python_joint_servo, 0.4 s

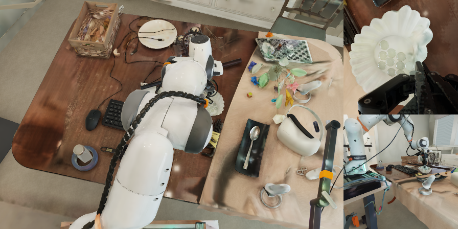R joints -24 53 4 -82 -17 129 36, 643 -272 49, -14 -13 -98, 70 69 -19, 3. Camera 34 -129 1065, 45 1 -89, 0 -100 0
arm.servo_j([-0.410, 0.918, 0.078, -1.426, -0.298, 2.256, 0.622])
arm.gripper.move(0.003)

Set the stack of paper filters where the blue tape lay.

arm.servo_j([-0.416, 0.912, 0.082, -1.439, -0.296, 2.267, 0.618])
arm.gripper.move(0.043)
